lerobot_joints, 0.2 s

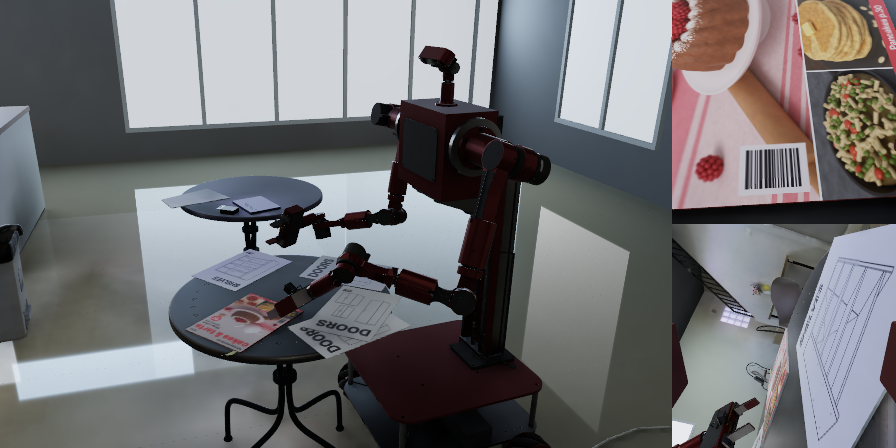R joints 102 -97 -36 -73 80 83 -33, 495 -383 66, 83 55 3, 19 -22 -96, 69. L joints -110 -78 127 -93 -41 54 24, 604 169 45, 42 -67 -62, -85 -53 0, 84. Camera 988 1677 873, -32 -88 -34, -94 34 0
{"right_j1.pos": 101.7, "right_j2.pos": -97.1, "right_j3.pos": -36.3, "right_j4.pos": -72.8, "right_j5.pos": 79.9, "right_j6.pos": 83.3, "right_j7.pos": -32.7, "right_grip.pos": 75, "left_j1.pos": -109.7, "left_j2.pos": -78.3, "left_j3.pos": 126.9, "left_j4.pos": -93.4, "left_j5.pos": -40.9, "left_j6.pos": 53.5, "left_j7.pos": 24.4, "left_grip.pos": 92}

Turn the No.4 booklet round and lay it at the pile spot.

{"right_j1.pos": 100.4, "right_j2.pos": -103.0, "right_j3.pos": -33.1, "right_j4.pos": -75.2, "right_j5.pos": 79.7, "right_j6.pos": 75.8, "right_j7.pos": -25.3, "right_grip.pos": 73, "left_j1.pos": -109.7, "left_j2.pos": -78.1, "left_j3.pos": 126.7, "left_j4.pos": -93.8, "left_j5.pos": -41.1, "left_j6.pos": 53.3, "left_j7.pos": 24.6, "left_grip.pos": 93}
